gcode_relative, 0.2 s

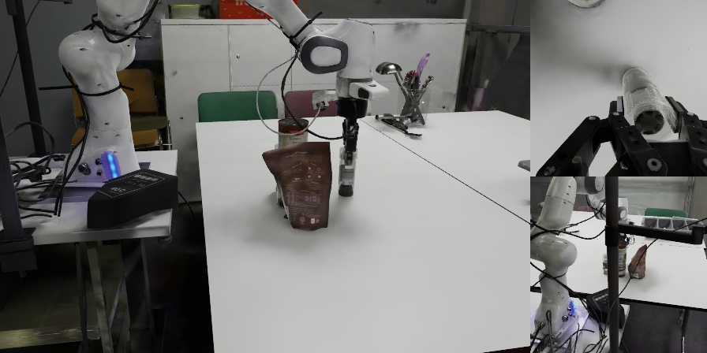R 622 -157 104, -1 0 -100, 26 97 -1, 48. Camera 246 -1190 465, 14 92 -36, 99 -15 -1

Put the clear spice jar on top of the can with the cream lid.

G91 G1 X-1.0 Y0.0 Z1.2 A0.5 B-0.1 C0.0 S8.2
